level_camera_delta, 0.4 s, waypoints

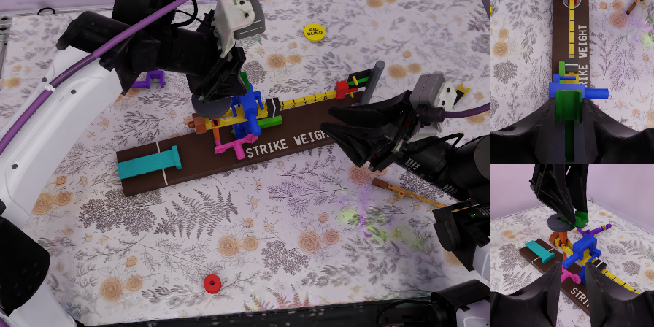R 119 548 322, -85 -17 49, 50 0 87, 26. L -15 575 409, 79 57 23, 27 2 -96, 24. Camera 813, -1 91 42, 100 1 0

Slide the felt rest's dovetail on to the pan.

R500500500500500500501 L501504501499500500476
